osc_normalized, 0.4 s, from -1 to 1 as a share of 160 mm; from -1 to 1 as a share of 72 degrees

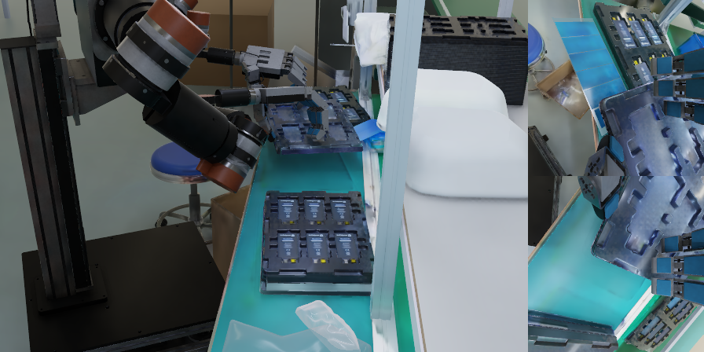R 470 -119 97, 2 -25 -97, -90 42 -13, 69, tips -99 -48 145, -125 -149 145, -85 -147 139, -58 -163 136. L 525 118 95, 13 21 -97, 99 0 13, 69, tips -103 53 142, -124 154 144, -83 149 140, -51 155 133. Base. Camera -174 -1688 872, 30 83 -47, 94 -34 0

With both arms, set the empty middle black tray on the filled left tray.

[0.000, 0.000, 0.000, 0.000, 0.000, 0.000, 0.06, 0.000, 0.000, 0.000, 0.000, 0.000, 0.000, 0.000, 0.000, 0.000, 0.000, 0.000, 0.000, 0.000, 0.000, 0.000, 0.000, 0.000, 0.000, 0.07, 0.000, 0.000, 0.000, 0.000, 0.000, 0.000, 0.000, 0.000, 0.000, 0.000, 0.000, 0.000, 0.101, 0.068, 0.018]
